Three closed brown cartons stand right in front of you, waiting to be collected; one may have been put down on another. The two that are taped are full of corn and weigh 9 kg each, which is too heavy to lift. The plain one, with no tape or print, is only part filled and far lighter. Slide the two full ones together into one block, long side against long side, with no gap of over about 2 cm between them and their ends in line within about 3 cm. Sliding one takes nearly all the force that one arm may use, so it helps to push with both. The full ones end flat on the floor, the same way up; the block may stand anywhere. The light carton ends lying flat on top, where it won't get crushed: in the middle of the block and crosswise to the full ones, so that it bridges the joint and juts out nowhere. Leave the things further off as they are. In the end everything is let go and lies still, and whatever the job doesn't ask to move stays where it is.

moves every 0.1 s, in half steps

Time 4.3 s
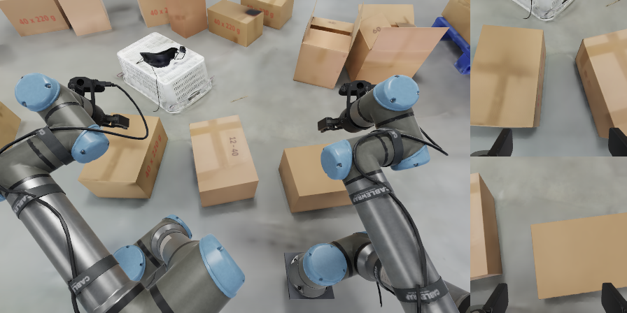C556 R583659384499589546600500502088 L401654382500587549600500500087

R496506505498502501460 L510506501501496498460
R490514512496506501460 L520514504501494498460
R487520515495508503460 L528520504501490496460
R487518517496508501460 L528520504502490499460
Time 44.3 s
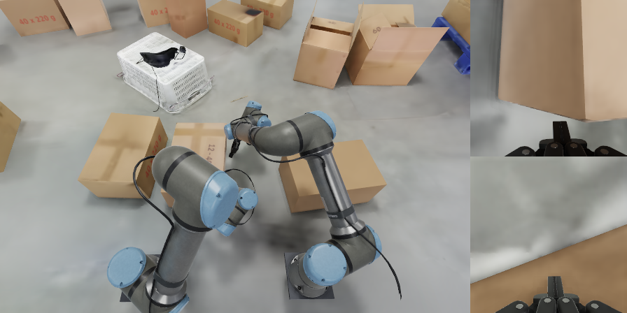C556 R493788444462580453498448414000 L491778383472583548501450587000

R495512532 L493526494
R493512531 L493526494
R494510521 L495520496
R496508520 L495518496499502502500
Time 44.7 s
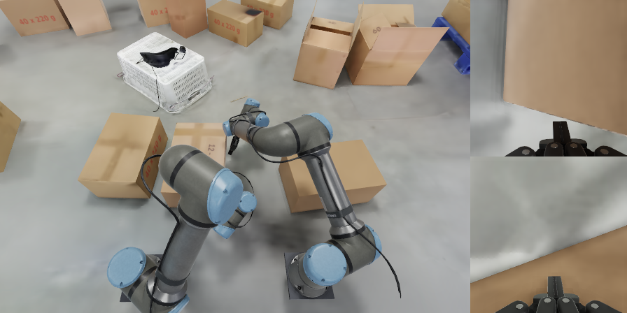C556 R492789449463580453498449414000 L490782382472583548502450587000

R498510522 L495520494
R495512532502500499500 L493526494
R495512532 L493526494
R493512531 L493526494
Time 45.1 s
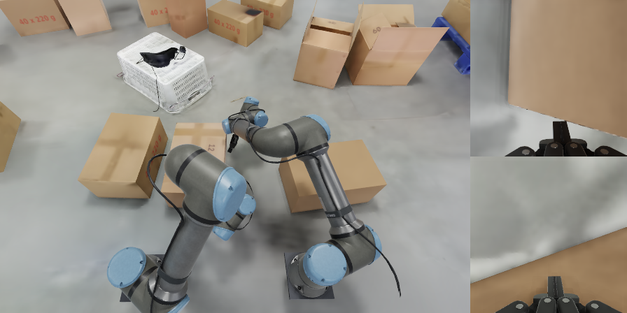C556 R492790454463581454498450413000 L489786381471583548503451587000

R493512531 L493526494
R496510520 L495518496
R497514510 L494518498
R496520499 L494520500
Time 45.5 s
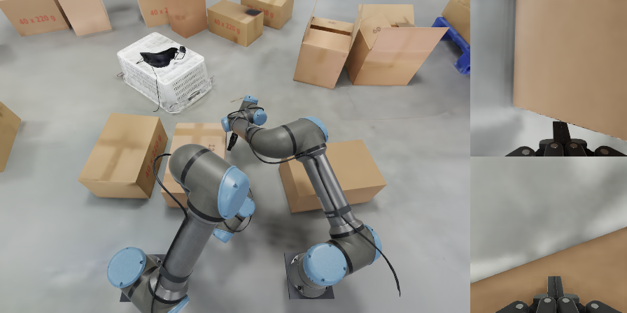C556 R491792458464581454498450414000 L488790380471583548503451587000

R494524500 L492526500
R492522500 L494524500
R494518500 L496520501
R494510498 L496508501
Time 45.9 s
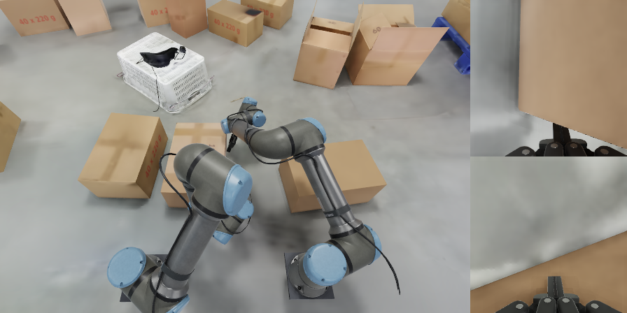C556 R490795458464581454498450414000 L487794380471583548503451587000

R494502498 L495498503
R494498500 L496492501
R494496500 L497490503
R494492500 L496490501
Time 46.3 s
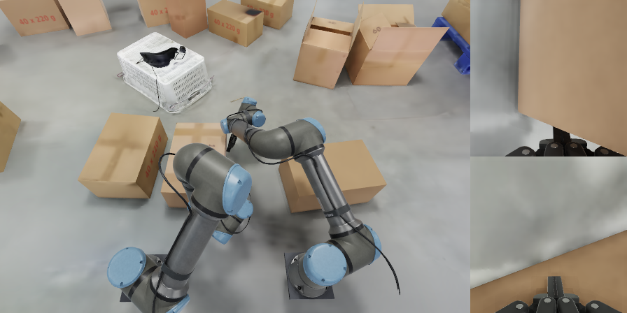C556 R489795458464581454498450414000 L487793380471583548503451587000

R494492500 L496490501
R492490500 L494490500
R487488500 L495490503
R485486502 L493490502
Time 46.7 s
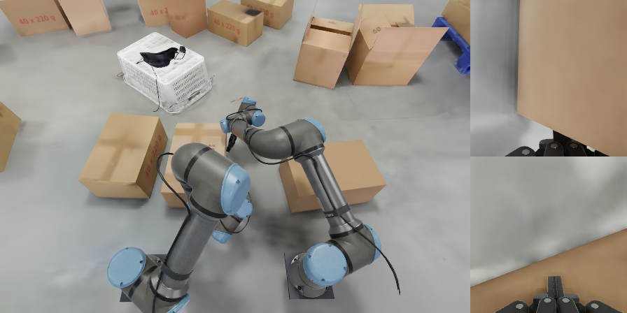C556 R489794458464581454497449414000 L486792380472583548503451587000

R481482501 L493488504
R479480502 L490486505
R476478503 L490486505
R474476503 L490486505
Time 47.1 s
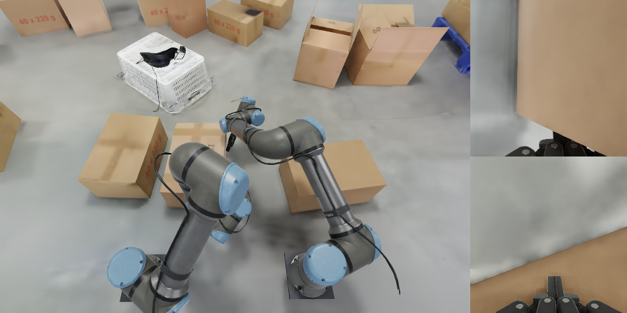C556 R489793458465581453497449414000 L486791380472583548503451587000

R474476503 L490486505
R474476503 L490488505
R476476503 L490488505
R479480502 L491490504
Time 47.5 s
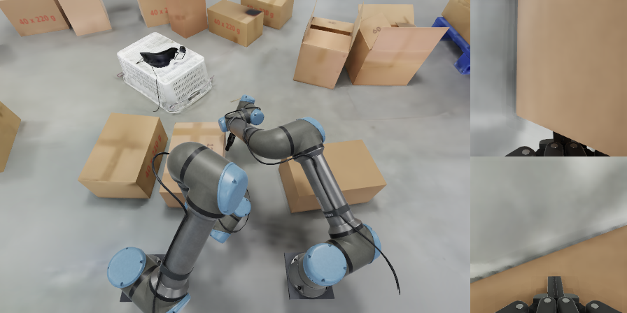C556 R488791458465581453497449414000 L485790380472583548503451587000

R479482502 L493492504
R481484501 L493494504
R481486501 L494496505
R481486501 L494496505
R480486503 L495496503
R480486503 L495496503
R481486501 L495496503
R481488501 L495496503
R483488501 L495496503
R483488501 L495496503
R483488501 L495496503
R483488501 L495496503
R483488501 L495496503
R483488501 L495496503
R481488501 L493494504
R479488502 L491494504
R477488502 L489492503502500501500
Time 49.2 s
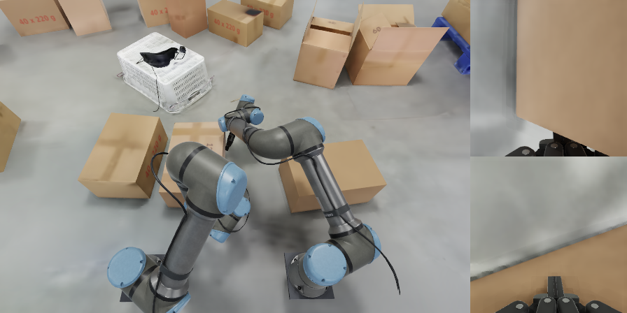C556 R487791458465581453497449414000 L485789380472583548503451587000

R477488502 L486492504
R477488502 L485490502
R475488501 L486492504
R474488503 L486490504501500502500
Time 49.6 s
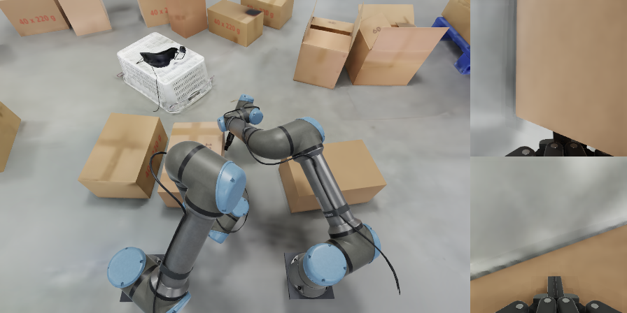C556 R486790458465581453497449414000 L483789380472583548503451587000

R476490503501502502500 L486492504
R474490503 L484490504
R477492502 L484490504
R476490503 L484490506
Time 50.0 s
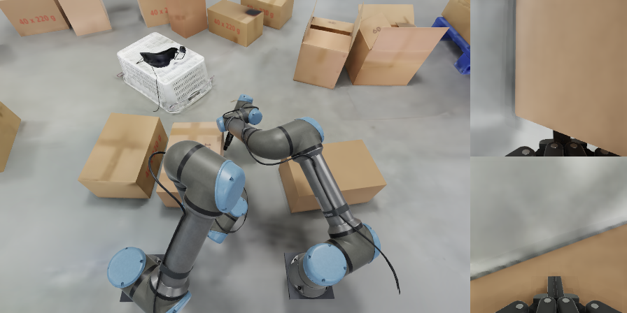C556 R485790457465581454496449414000 L482788380472583548504451587000

R476490503 L486490506
R476490503 L486490506502500501500
R477492502 L486490504
R476492503 L486490506
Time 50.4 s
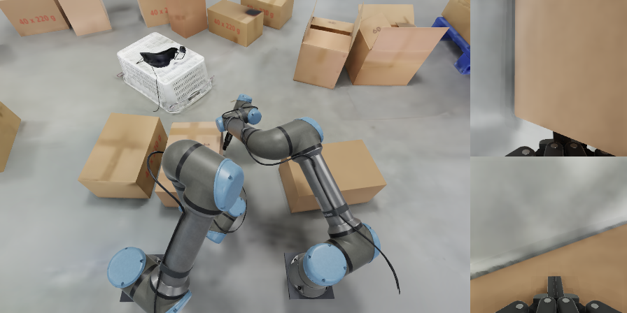C556 R484790458465581454496449414000 L480788380473583548504451587000

R476492503 L486490506
R476492503 L486490506
R477492502 L486488504
R479492502 L486488504
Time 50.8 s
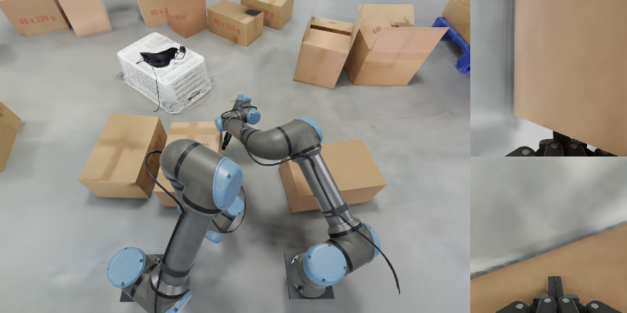C556 R482790458465581454496449414000 L479787380473583548504451587000

R479492502 L486488504502500501500
R476492503501502502500 L484490506
R476492503 L484490506
R476492503 L486490506
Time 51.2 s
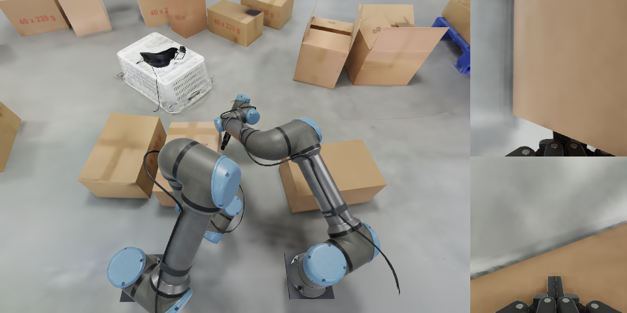C556 R481790458464581454495449414000 L477786380473583548505451587000

R476492503 L486490506
R476492503 L486490506
R476492503 L486490506
R476492503 L486490506502500501500
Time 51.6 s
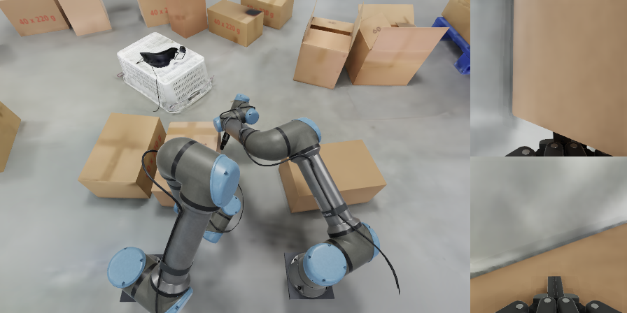C556 R480789458464581454495449414000 L476786380473583548505451587000

R476492503 L486490506
R477492502 L484488506
R476492503 L486488506
R477494502 L486488504
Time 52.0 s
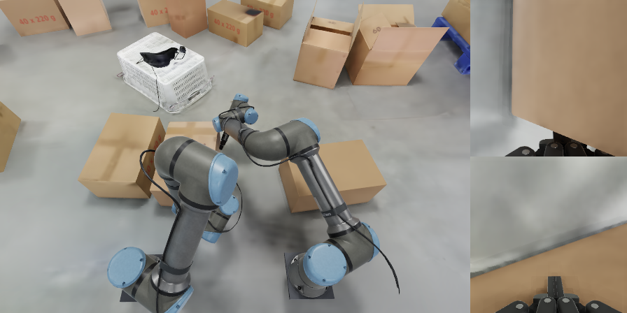C556 R479789458464581454495449414000 L474785381473583548505451587000

R478494504 L486490506
R479492502501502504500 L486490506
R476492503 L486490506
R476492503 L486490506
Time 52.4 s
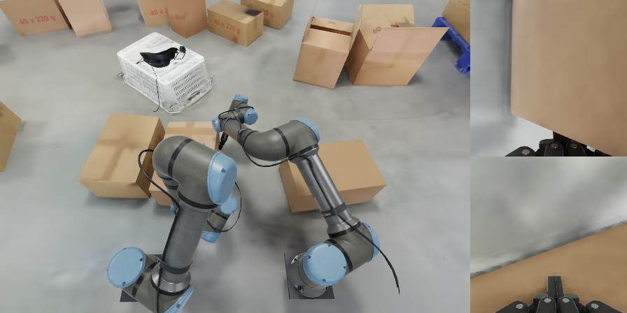C556 R478789458464581454494449414000 L473784381473583548505451587000

R476490503 L486488506502500501500
R476492503 L484490506
R477492502 L486490506
R476492503 L486490506
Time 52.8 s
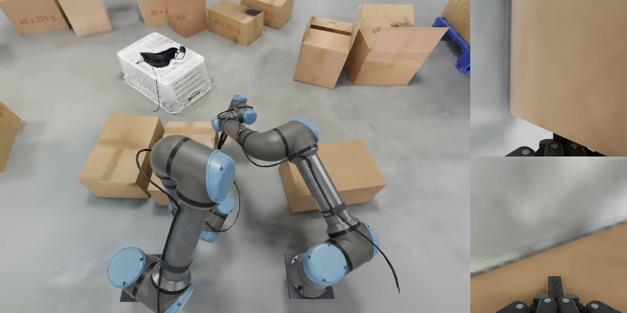C556 R476789458464581454494449414000 L472784381474583548506451587000

R476492503 L486490506
R479492502 L488490505
R479492502 L488492505
R480492503 L488490505
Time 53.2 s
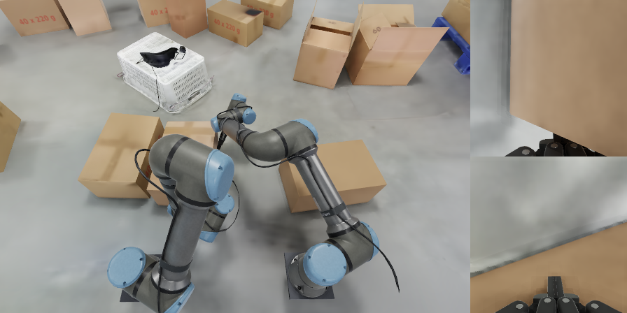C556 R475789459464581454494449414000 L471783381474583549506451587000

R479492502 L488490505
R479492502 L488490505
R480492503 L490492505
R479492502 L488492505
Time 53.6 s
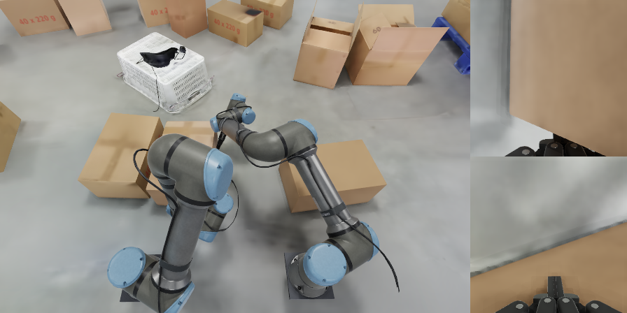C556 R475789459464581454494449414000 L470783381474583548506451587000

R480492503 L490492505
R480492503 L490492505
R480492503 L490492505
R479492502 L488492505
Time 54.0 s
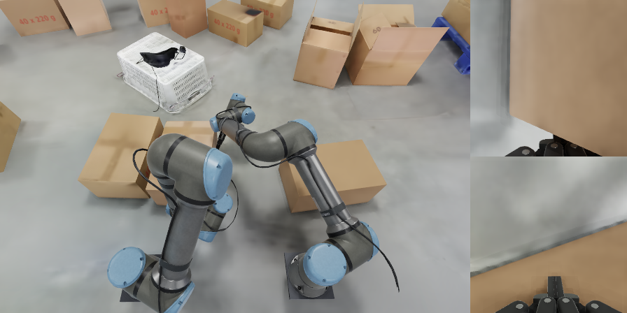C556 R474789459464581454494449414000 L469783381474583548506451587000

R479492502 L488490505
R479492502 L488490505501500502500
R479492502 L490490505
R479494502 L488492507
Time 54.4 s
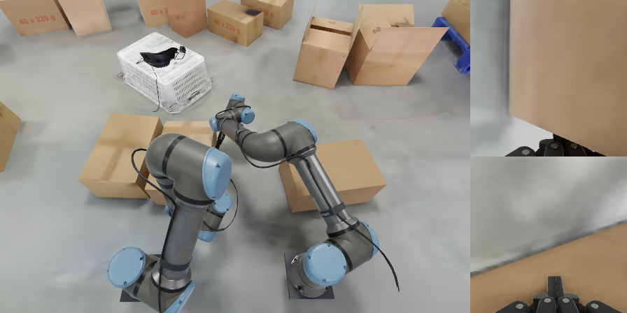C556 R474789459464581454494449414000 L468782382474583548507451587000

R480494503 L490492505
R483494501 L490492505
R483492501 L493492504
R483492501 L493494504
R483492501 L494494505
R483492501 L494494505
R483492501 L494494505
R483492501 L494494505
R483492501 L494494505
R483492501 L494494505
R483492501 L494494505
R483492501 L494494505
R483492501 L494494505
R483492501 L494494505
R483492501 L493492504
R480492503 L490492505
R479492502 L488490505
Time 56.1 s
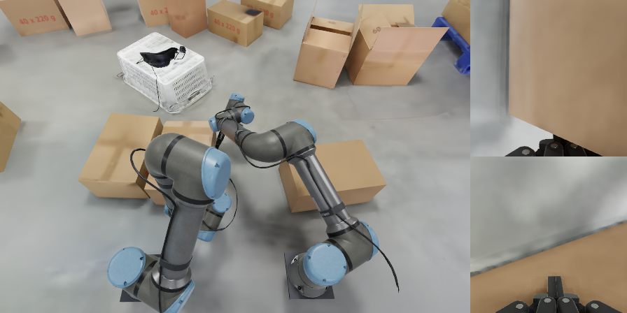C556 R473789459464581454494449414000 L468782382474583548507451587000

R479492502 L486492506
R477494502 L486490504
R476494503 L486492506
R500500500500500500500 L500500500500500500500
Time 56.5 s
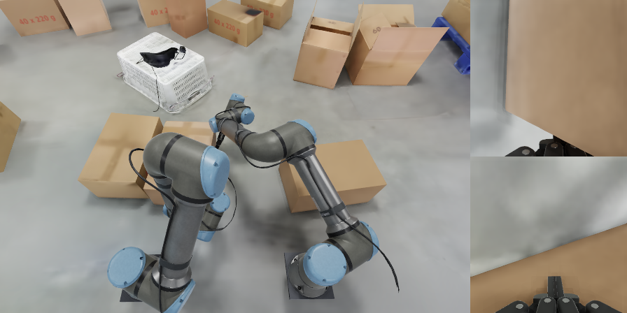C556 R472789459464581454494449414000 L466781382474583549507451587000

R500500500 L500500500
R508500494 L512506495
R511498497 L507502498
R511498499 L507502498
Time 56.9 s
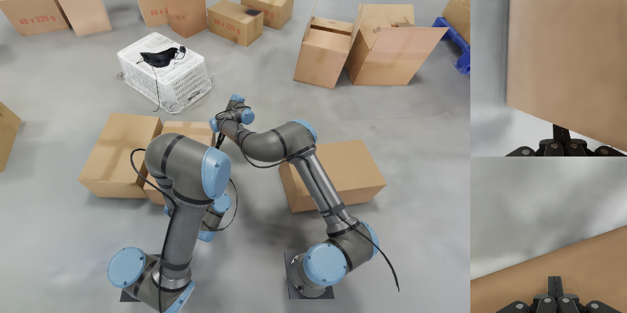C556 R473789458464581454494449414000 L468782382474583548507451587000

R506498500
hold
hold
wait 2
R502508509499502502500 L502510501
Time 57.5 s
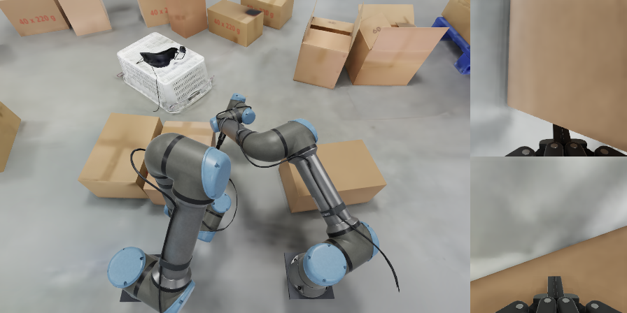C556 R474789458463581454494449414000 L468782381474584548507452587000

R503514520501504504500 L502522499502500501500
R505518526500504506500 L505534497
R504518528502504507500 L506534495504500501500
R503514520 L505526497
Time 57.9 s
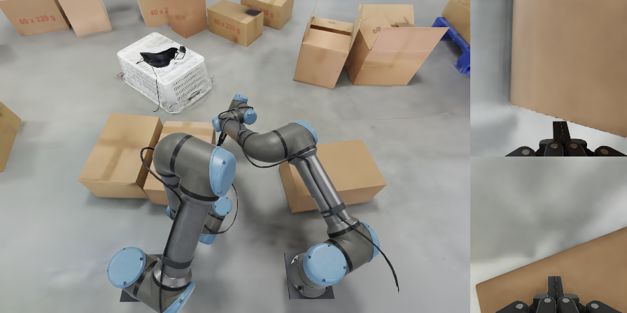C556 R475791463460580456494449414000 L468787381473583550507450586000

R499514510 L499524498
R495514503 L496524501
R496518501 L494528500
R494516500 L495524503
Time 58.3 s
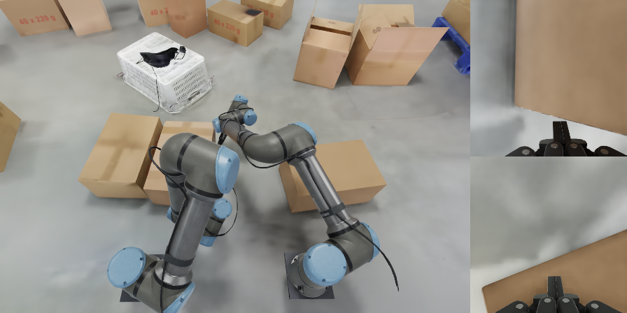C556 R474794464459580456494450414000 L468791381473582550507450586000

R496512499 L496520501
R494504498 L496508501
R496500499 L496500501
R496496499 L496494501
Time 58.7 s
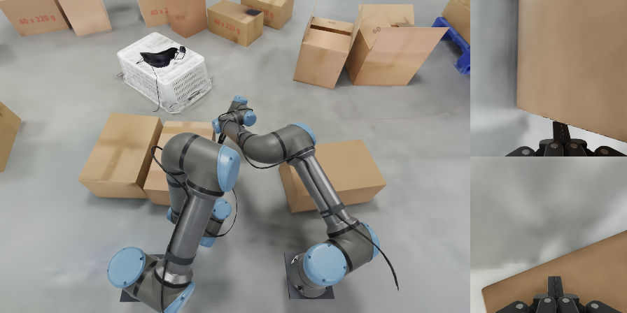C556 R474795464459580456494450414000 L467793381473582550507450586000

R496494501 L496494501
R494492500 L496492501
R494490500 L495492503
R492488500 L495490503
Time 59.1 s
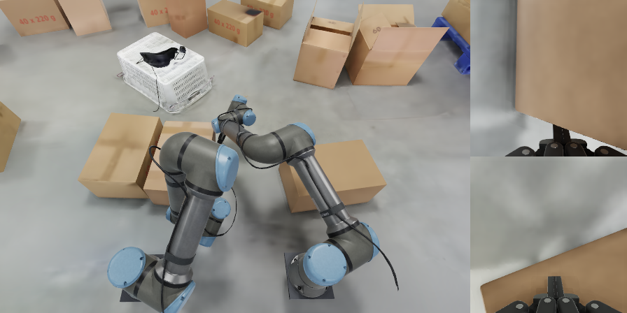C556 R473794464459580456494450414000 L466791381473582550507450586000

R491486502 L496492501
R489484501 L495490503
R489484501 L495492503
R487484500 L493492502
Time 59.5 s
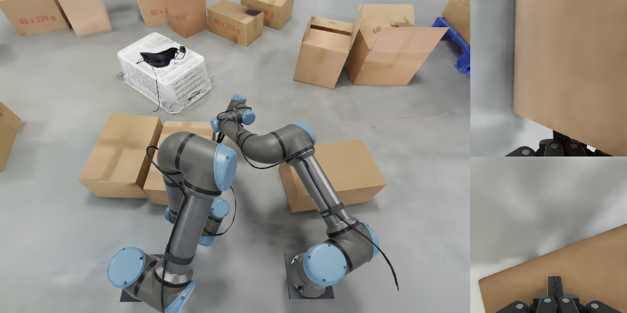C556 R472792464459580456494449414000 L466790381473582550507450586000

R485482502 L493492502
R483478501 L491490502
R480476503 L491488504
R479476502 L491488504
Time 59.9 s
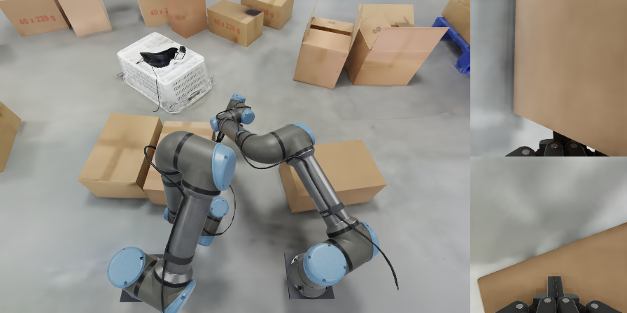C556 R472792463460580455493449414000 L465789381474583550507450586000

R480476503 L491488504
R480478503 L493492504
R482480503 L493494504
R485482502 L495496503
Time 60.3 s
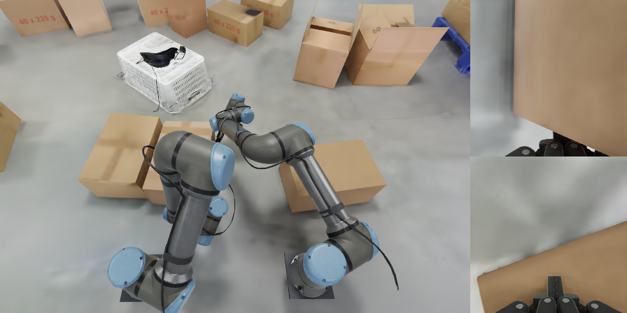C556 R471791463460580455493449414000 L465788381474583550507450586000

R485482502 L495496503
R485484502 L495496503
R485484502 L495496503
R485484502 L495496503
R485484502 L495496503
R485484502 L495496503
R485484502 L495496503
R485484502 L495496503
R485484502 L495496503
R485484502 L495496503
R482482503 L493494504
R482482503 L493492504
R480480505 L490490505
R478482504 L488490505
R478482504 L486488504
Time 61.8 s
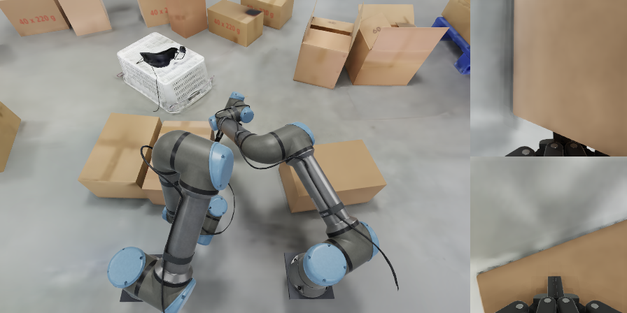C556 R470790464460580456493449414000 L464787381474583550507450586000

R479484502 L486490504
R478484504 L486490504
R478484504 L486490506
R476484503 L484488506
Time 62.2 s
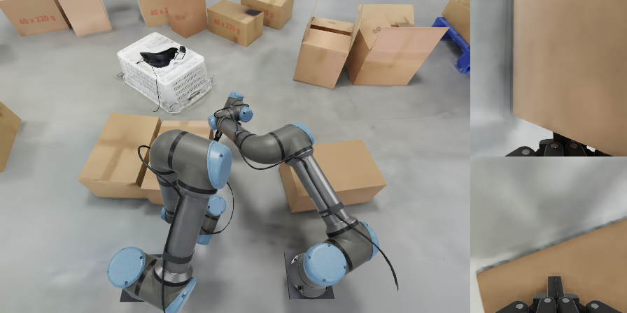C556 R469789464460580456493449414000 L463786382474583550507450587000

R478486504 L486488504
R478484504 L486488506
R478486504 L488488507
R480488503 L486490506
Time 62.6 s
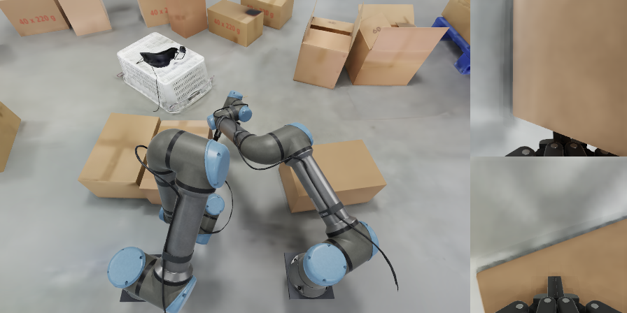C556 R468788464460580456493449414000 L462785382474583550507450587000

R478488504 L488490507
R480488503 L486492506
R478488504 L488490507
R479490502 L486490506
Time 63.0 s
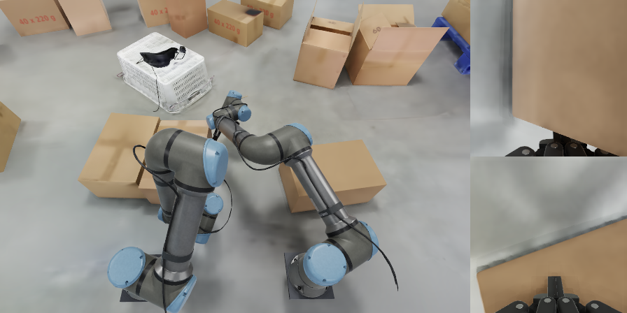C556 R467788465460580456493449414000 L460784382474583550507450587000

R478488504 L488490507
R480490503 L488492505
R480490503 L490492505
R500500500500500500500 L500500500500500500500
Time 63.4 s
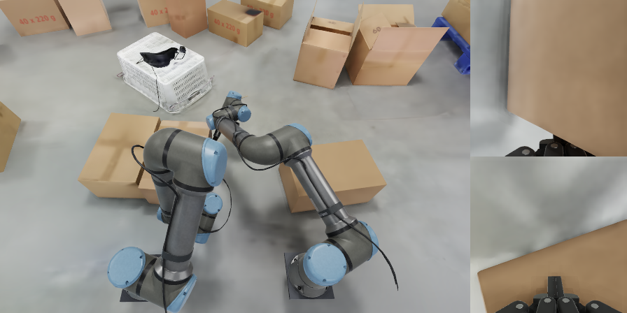C556 R467788464461580455493449415000 L460784382474583550507451587000

R500500500
R506502495
R514502494
R511498499
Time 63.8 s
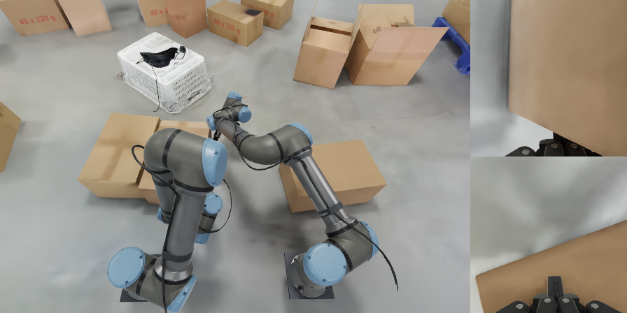C556 R468789464460580455493449415000 L460784382474583549507451587000

R508498500
hold
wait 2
R513496500 L511496499
R523492498 L521492498
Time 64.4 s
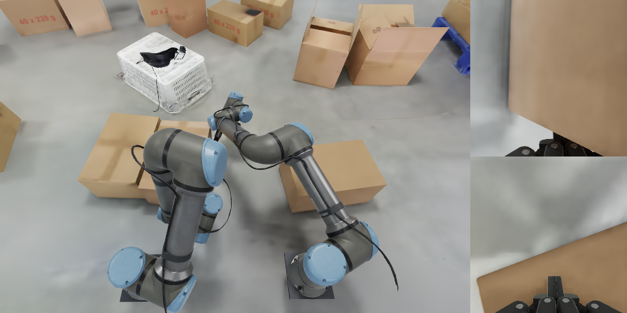C556 R469789464460580455493449414000 L461784382474583549507451587000

R532488499 L532488497
R523490500 L523492498
R519484499499502498500 L516494501499504502500
R520480497497506497500 L512496503501508502500
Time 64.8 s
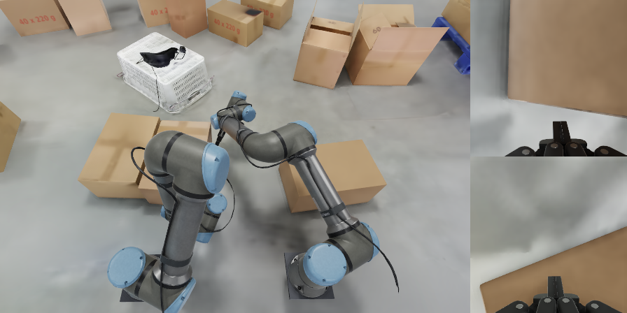C556 R473787464460580455493449414000 L464782382474583549507451587000

R522474496495510494500 L515496504501512504500
R524474497495512496500 L516496503501512502500
R521472498497512497500 L516498503499512504500
R524474497497510497500 L516496503499512502500
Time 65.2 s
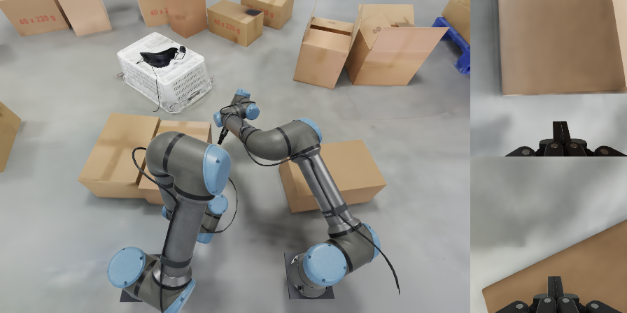C556 R477783463459580456486446417000 L467782382476582551514451586000

R522474496497510497500 L516496503501512504500
R517480499496508499500 L512496501501510502500
R519482499496508499500 L512498501501510502500
R521482498496508499500 L512498501499510502500
